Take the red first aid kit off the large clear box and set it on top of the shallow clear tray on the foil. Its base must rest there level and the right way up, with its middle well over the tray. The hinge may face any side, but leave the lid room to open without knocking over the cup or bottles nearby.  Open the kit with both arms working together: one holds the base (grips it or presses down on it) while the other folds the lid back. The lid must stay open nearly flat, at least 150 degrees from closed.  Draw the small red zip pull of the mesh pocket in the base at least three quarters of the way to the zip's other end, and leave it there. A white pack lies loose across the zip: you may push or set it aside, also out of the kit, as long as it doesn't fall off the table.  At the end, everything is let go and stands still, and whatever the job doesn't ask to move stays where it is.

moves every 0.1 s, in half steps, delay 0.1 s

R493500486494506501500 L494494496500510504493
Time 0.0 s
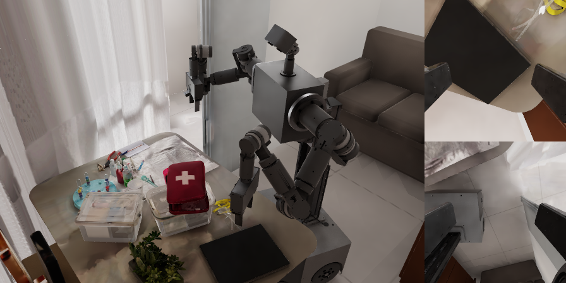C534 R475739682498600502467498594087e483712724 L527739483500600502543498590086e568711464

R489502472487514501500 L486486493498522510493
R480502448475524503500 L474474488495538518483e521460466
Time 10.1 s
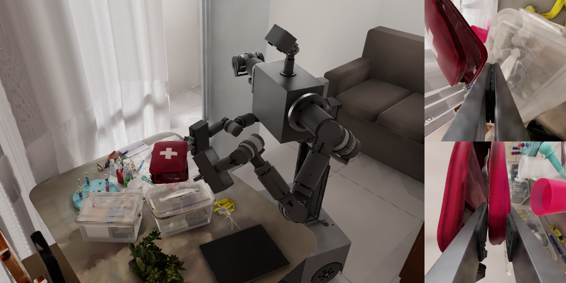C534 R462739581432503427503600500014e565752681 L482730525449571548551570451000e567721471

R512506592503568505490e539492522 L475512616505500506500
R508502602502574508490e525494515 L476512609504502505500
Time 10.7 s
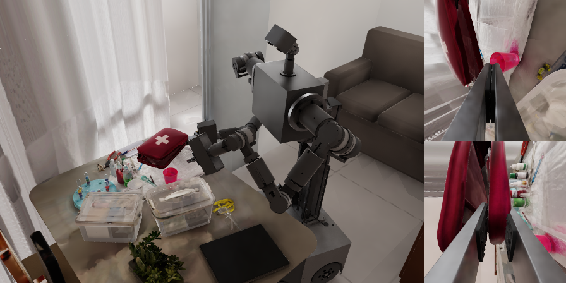C534 R462745607402506480506600501014e568751681 L474734559445565552547576455000e558728489

R495534555501540493490e434508476 L469524594504502503500
R501534530501524493490 L465532581
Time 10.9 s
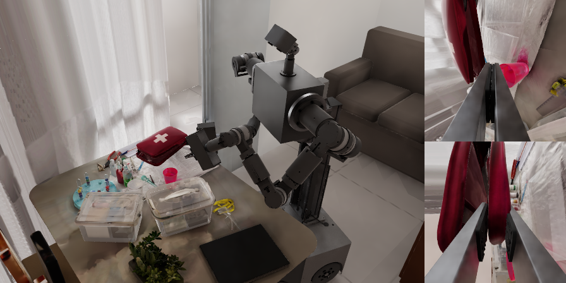C534 R461749614401510497510600500014e563752678 L471736570445564553546577456000e555729496

R504530509500512491490 L462538571
R506528499498506492490e472502493 L465536556
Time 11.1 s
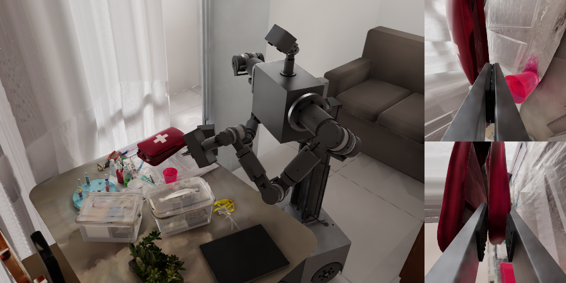C534 R462753616401513505513599500014e559752676 L467740578445563554546577456000e554730501

R505522497500504496490 L469532548
R502510499 L479522534
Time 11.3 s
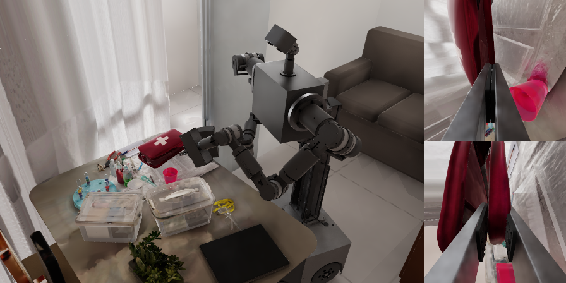C534 R462756616401516507516599499014e557752675 L463744583445563554546577457000e552730506

Re471504505 L485514525
Re472504506 L492508511
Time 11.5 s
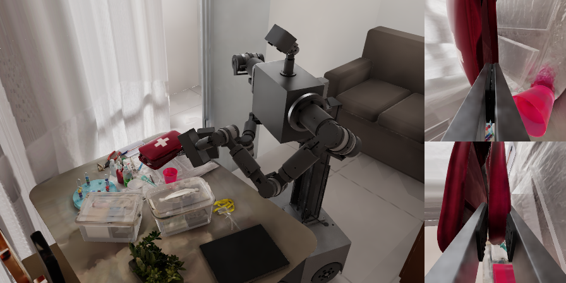C534 R463757616402516507516599500014e555752675 L461747586445563554547577457000e551729508

hold
hold
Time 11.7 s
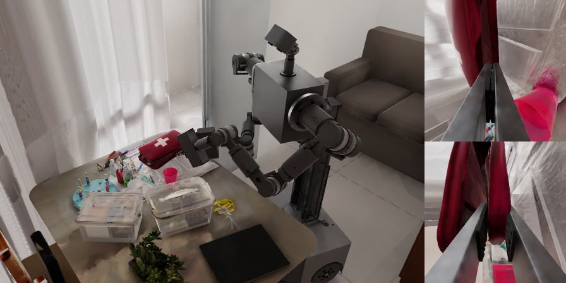C534 R462757616402516507516599500014e553752676 L460747587445563554547577457000e551729509

hold
hold
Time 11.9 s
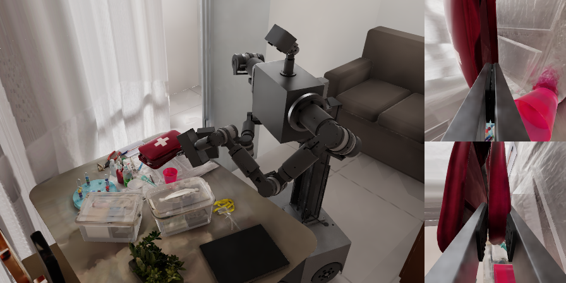C534 R462756616402516507516599500014e553752676 L460747587445563554547577457000e551729509

hold
hold
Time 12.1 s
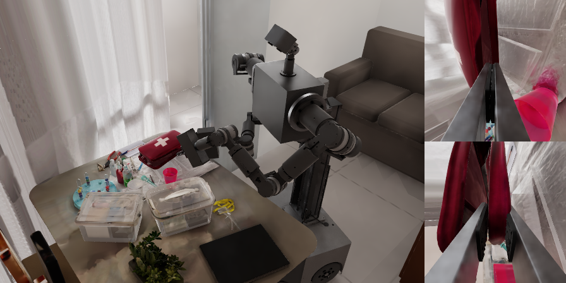C534 R462756616402516507516599500014e553752676 L460747587445563554547577457000e551729509

hold
R498508501499500494508 L499508503501500502508
R496516500499500487500 L497514504
R500524500499500483514 L497518504
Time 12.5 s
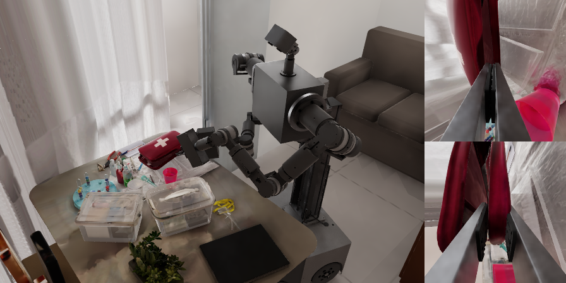C534 R462757616402519507519598500015e553752676 L460748588444563555546578457000e552730509

R504528498498500481500e470502501 L495518504
R506530499499500478496e461502501 L495518504
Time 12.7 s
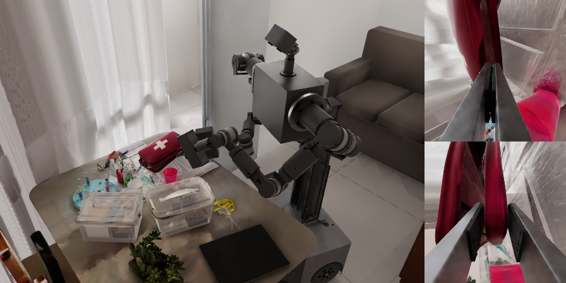C534 R462760616403525507525597498026e553752675 L460750588444562555546578457000e552731510

R504528500499500478495 L497518504
R508528498498500477500 L497518504
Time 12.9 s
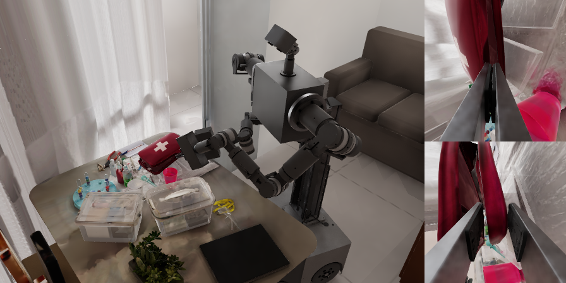C534 R463762616406532507532595498024e549752675 L459752588444563554546578457000e553731510

R511528499498500477500e478498495 L495518504
R511526499498500477504e465500496 L495518504
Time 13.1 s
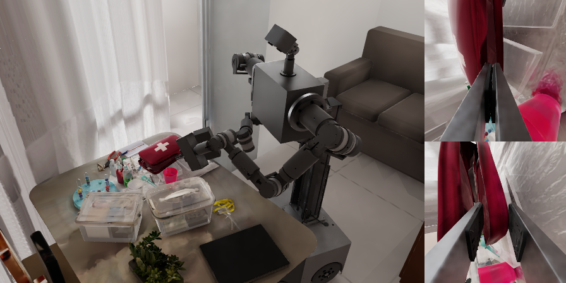C534 R464765616409540507540592497024e549752674 L459754589444563554546578457000e553732510

R509524500501500478500 L495518504
R511524499498500477506 L498518505
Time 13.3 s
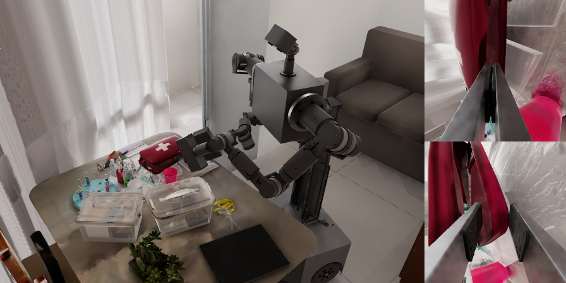C534 R465768616412548506548588497028e546752674 L458756589444563554546578457000e553732511

R510522498498500477500e472496493 L498518505
R508516498499500483500e460498499 L495518504
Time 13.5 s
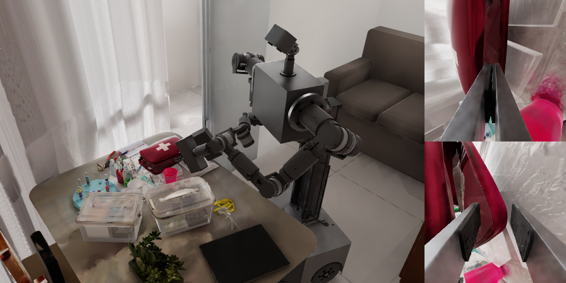C534 R466770616417555506555583496032e545751673 L458757590444563554546578457000e553732511

R506510499499498489500 L495516504
R504506500499500494500 L499510503
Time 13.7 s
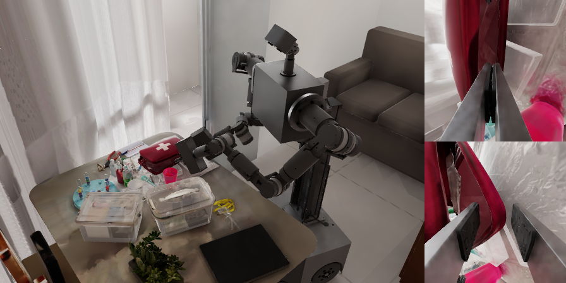C534 R466771616420559505559581495033e541751672 L457759590444563554546578457000e554733512

R502504499e488498499
Re489500501
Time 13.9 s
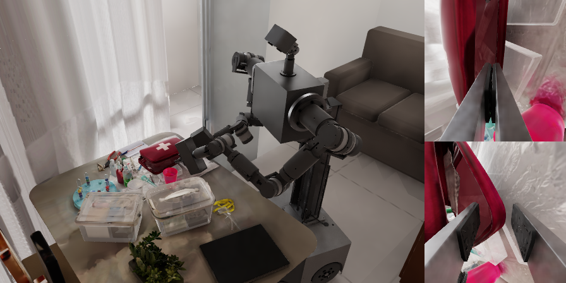C534 R467771616421561505560580494033e541751672 L457760590444563554546578457000e554733512

hold
hold
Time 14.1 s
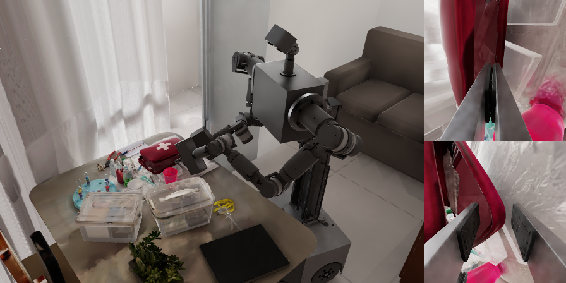C534 R467771616421561505560580494033e540751672 L457760590444563554546578457000e554733512

hold
R506500499 L492506511500500500490
R510500498 L485514520
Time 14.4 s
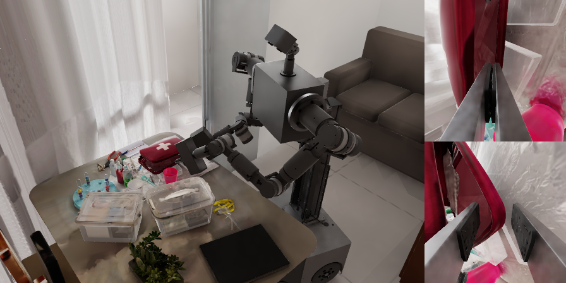C534 R467771616421561505560579494033e540751672 L457761591444563554546578457000e554733512

R509498500502500499505e476498505 L480518529
R509496500500500500505e468498506 L475522532
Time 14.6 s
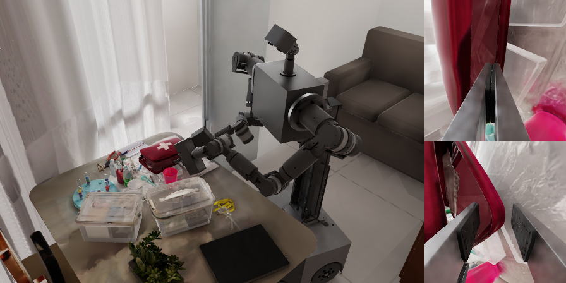C534 R468772616421561505561579494035e539751672 L455763593444563554546578457000e553732515

R505496502 L473520532
R504494500 L474518530
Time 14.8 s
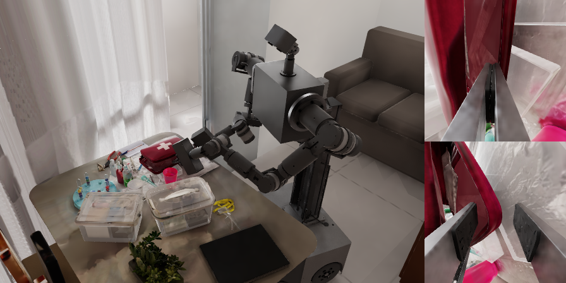C534 R469771616421561506561579495038e537751673 L453765597444563554546578457000e551731518

R502492499 L482516522
R502490499e467494500 L489518514
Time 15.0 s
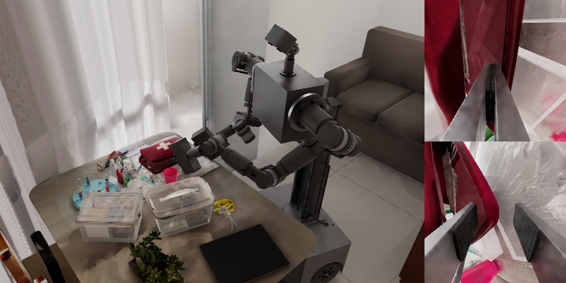C534 R469771616421561506561579495038e536751673 L450767600444562555545578457000e550729521

R502490499e461492501 L496520506
R496490502 L501520502
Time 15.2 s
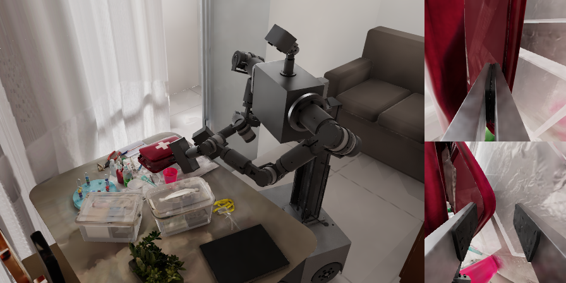C534 R470770616421562506561579495038e534750673 L449767601443561555545579458000e550728523

R498488501501498502500 L502514499e497498495
R498486501 L501506497e495494494
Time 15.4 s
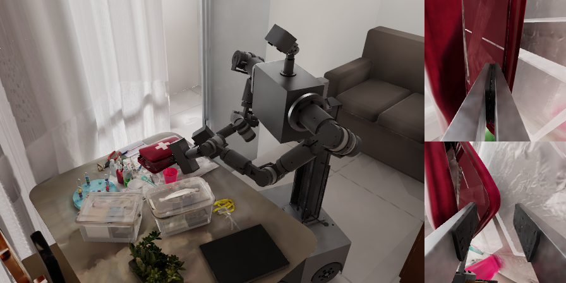C534 R470769616421561506561579495038e532750673 L448768602443561556544580458000e550728523

R492472502501494502493e463492506 L503504496
R486458504500490504493e450492512 L503506496
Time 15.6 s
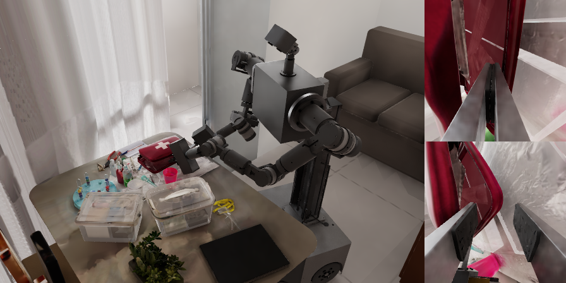C534 R470768616421561505561579496036e530749673 L448768602443561556544580458000e549728522

R480452509500488504490 L501506497
R476450511500488504492 L502504499
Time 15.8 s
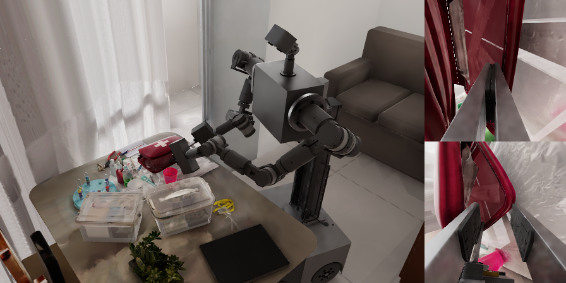C534 R468763616420560501560580499029e525748674 L448768602443561556544580458000e549728522

R473448517499488503486 L502504499
R470444521498488501488e449486519 L501506497
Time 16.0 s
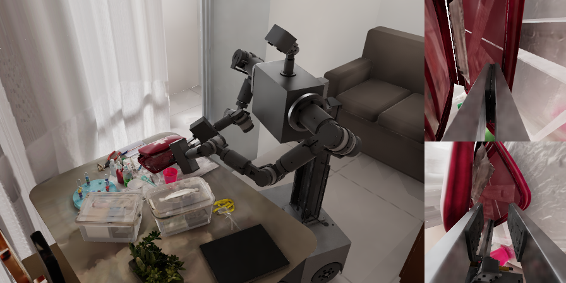C534 R466758617419559497559581502021e522748676 L448768602443561556544580458000e549728522

R462442527500488500489e442480523 L501506497
R456440529501486502492 L504504498
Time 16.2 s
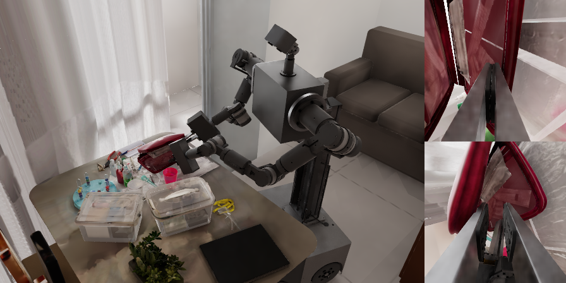C534 R462752620420559493559581505011e517747678 L448768602443561556544580458000e549728522

R453448535500486500493 L504504498
R449454542499484498500 L501506497
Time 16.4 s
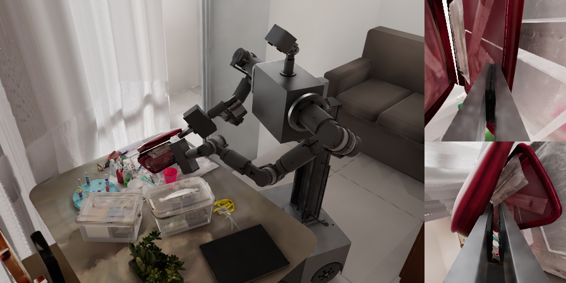C534 R458746623420559489558581508002e512745681 L448768602443561556544580458000e549728522

R443464549500482496500 L501506497
R439472553500482496500 L502504499
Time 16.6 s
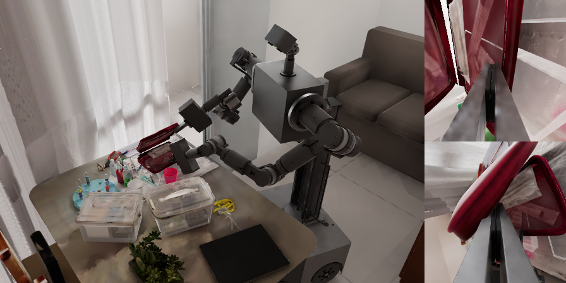C534 R452741628422560484559580512000e507744686 L448768602443561556544580458000e549728522

R438484556500480496500 L504504498
R437494558501478493500 L503506496
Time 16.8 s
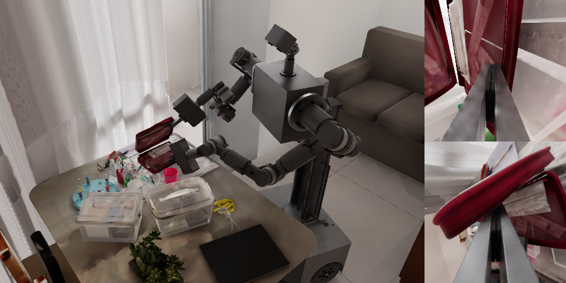C534 R446739633424562478559579517000e504742694 L448768602443561556543580458000e549728522

R439506557504478489500e494496567 L501506497
R442512556504478489500e497496559 L501506497
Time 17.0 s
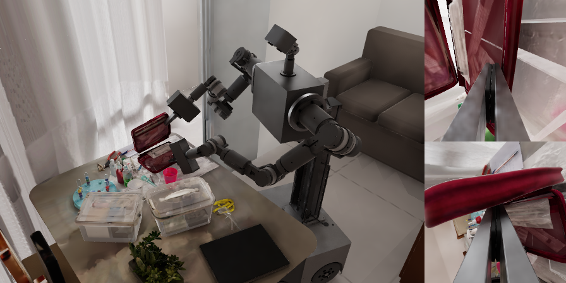C534 R439739639428564472560577523000e502742702 L448768602443561556543580458000e549728522

R448524549504478489500 L501504497
R450534548504478489500 L501504497
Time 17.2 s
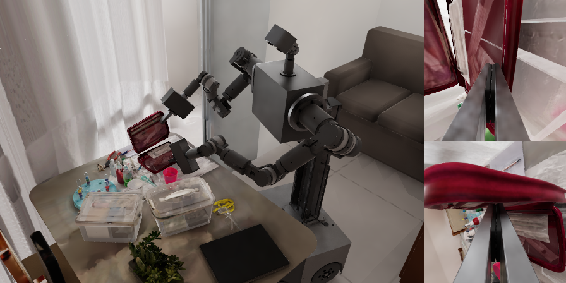C534 R433741644434567467560574530000e502741708 L448768602443561556543580458000e549728522

R457540540506480489500 L503506496
R462542537507482490500 L504506498
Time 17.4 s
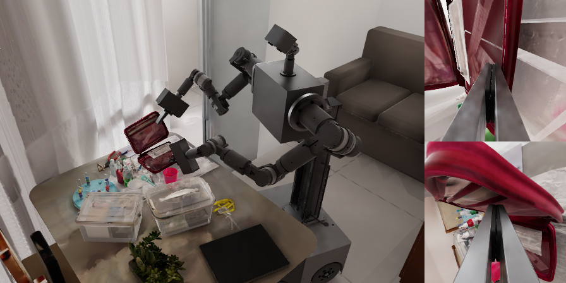C534 R428745649439570463560571537000e502740714 L448768602443561556543580458000e549728522

R472542529507484490500 L502504499
R476544524506488489500 L501504497
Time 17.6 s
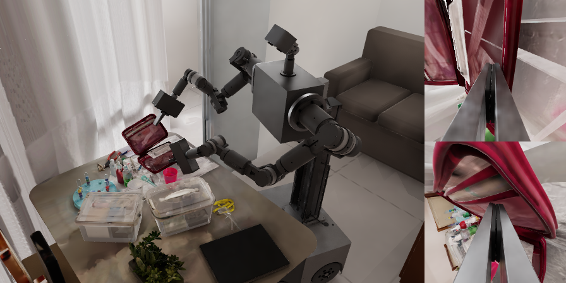C534 R424749652445574461560568543000e501738718 L448768602443561556543580458000e549728522

R482542517507488490500 L501506497
R486540513506488493500 L501506497
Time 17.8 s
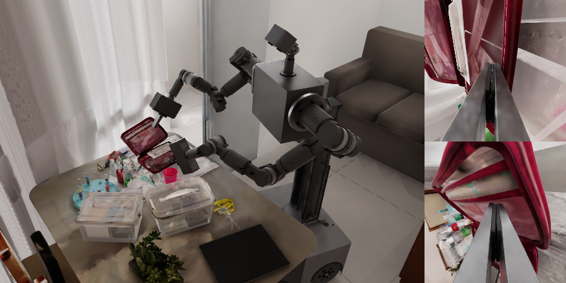C534 R422754655450577461560564548000e501737720 L448768602443561556543580458000e549728522

R489532510504492494500 L502504499
R493526508504494494500 L504504498
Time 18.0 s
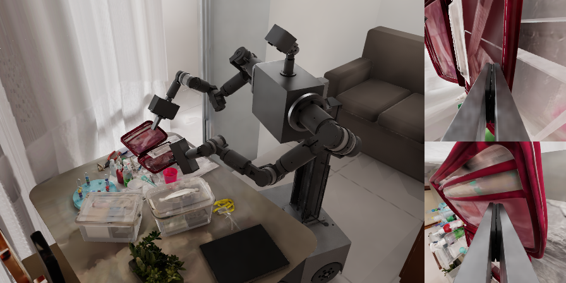C534 R421758656453579460560562551000e500737721 L448768602443561556543580458000e549728522

R500502496 L503506496
R506480484 L501506497
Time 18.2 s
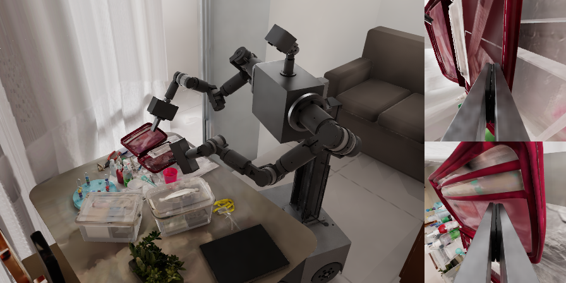C534 R420760656456580460560560553000e499736720 L448768602443560556543580457000e549728522

R515464466 L501506497
R521456455 L503504496
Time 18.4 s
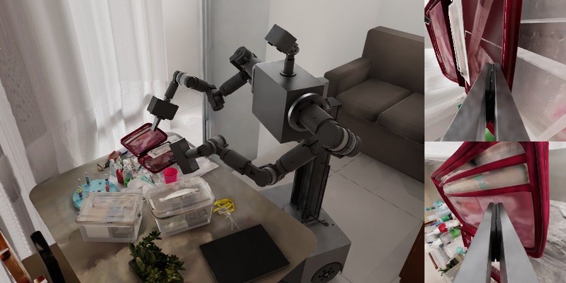C534 R421758654456581460560559553000e498735719 L448768602443561556543580458000e549728522

R534470431504496498500 L503504496
R544488415505494496500 L501506497
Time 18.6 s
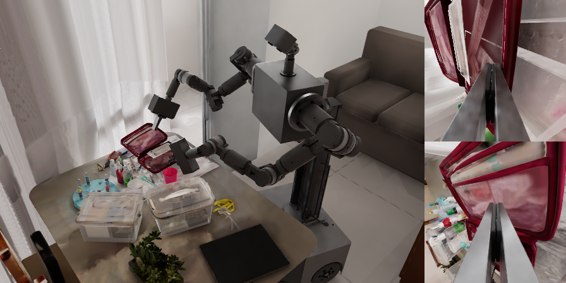C534 R424754648456581461560559554000e496734715 L448768602443561556543580458000e549728522

R547496407505494496500 L502506499
R548500409505494496500 L502506499
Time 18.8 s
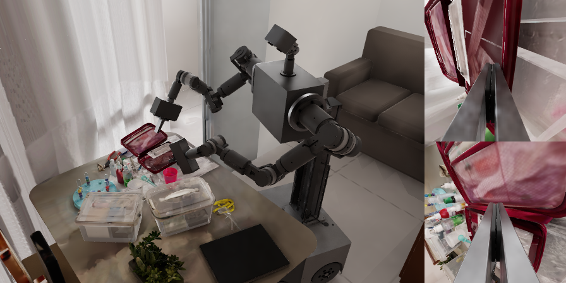C534 R429753639459582461560557556000e493734708 L448768602443561556543580458000e549728522

R544502420503494496500 L501506497
R538502429503496496500 L503504496
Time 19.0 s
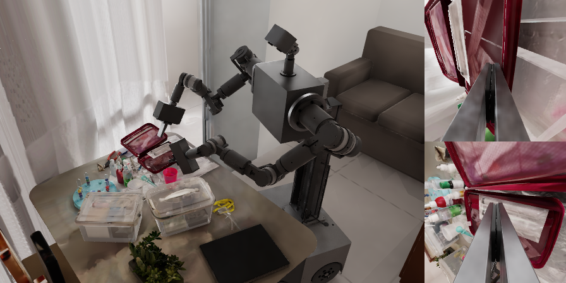C534 R434753630461583461560555558000e492733702 L448768602443561556543580458000e549728522

R525502451 L503504496
R517500466502498499500 L501506497
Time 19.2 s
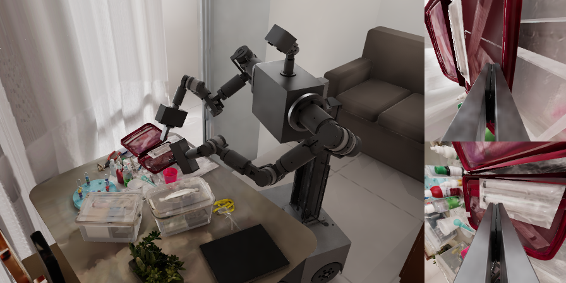C534 R438753623462584461560554559000e492733697 L448768602443561556543580458000e549728522

R508500485 L501506497
R503498496 L502504499
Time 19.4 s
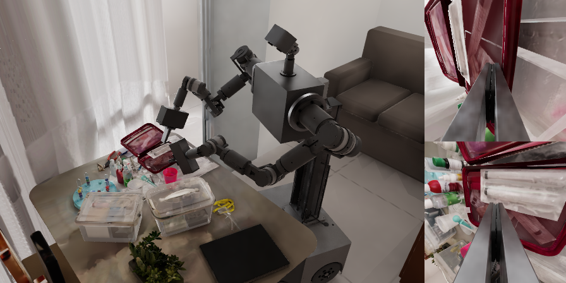C534 R439753620463584462559553560000e492732695 L448768602443561556543580458000e549728522

L502504499
L504504498
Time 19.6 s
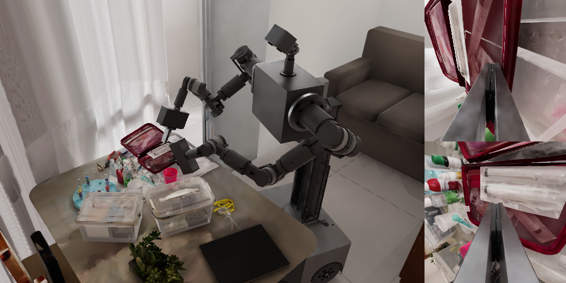C534 R440753620463585462559553560000e492732694 L448768602443561556543580458000e549728522

L503506496
L501506497
